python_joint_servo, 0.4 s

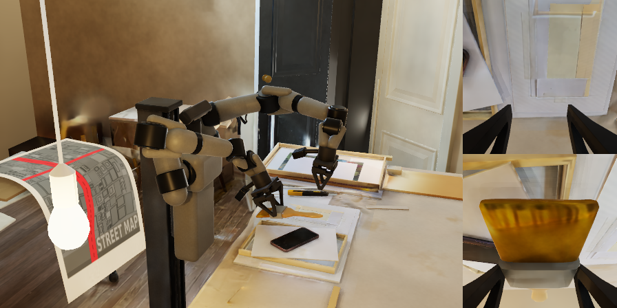R joints -117 64 -98 -138 -28 -12 -57, 354 -57 89, 50 0 -87, 3 100 2, 62. L joints -103 28 -81 -64 23 -63 -93, 469 64 149, -8 1 -100, -2 100 1, 50. Torso joints 458. Base. Camera 806 -1522 834, -36 87 -34, 92 38 0
right.servo_j([-2.041, 1.110, -1.702, -2.408, -0.483, -0.203, -1.003])
right.gripper.move(0.062)
left.servo_j([-1.804, 0.495, -1.422, -1.120, 0.394, -1.097, -1.615])
left.gripper.move(0.050)
torso.move(0.458)
base.move(0.000, 0.000, 0.000)

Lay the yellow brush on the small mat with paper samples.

right.servo_j([-2.029, 0.924, -1.643, -2.394, -0.444, -0.059, -1.054])
right.gripper.move(0.051)
left.servo_j([-1.843, 0.472, -1.477, -1.088, 0.424, -1.132, -1.569])
